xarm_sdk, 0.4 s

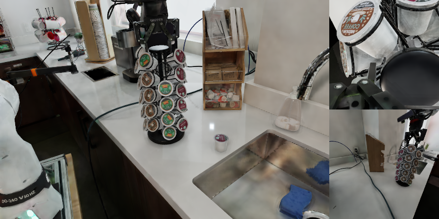R 470 99 324, -2 0 -100, 97 -23 -2, 72. Camera 193 -558 508, 34 80 -49, 90 -43 -8
arm.set_servo_cartesian([470.0, 99.5, 323.8, -179.1, 0.1, 76.7])
arm.set_gripper_position(696)

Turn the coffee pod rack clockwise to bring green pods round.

arm.set_servo_cartesian([473.3, 97.1, 341.6, -180.1, 0.0, 76.6])
arm.set_gripper_position(850)
